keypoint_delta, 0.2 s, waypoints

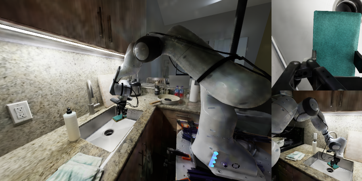R -150 432 737, -15 98 -13, -66 0 75, 65. Camera 429, 0 24 97, 100 2 0

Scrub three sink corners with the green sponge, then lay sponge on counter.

R554446551465497523521498466
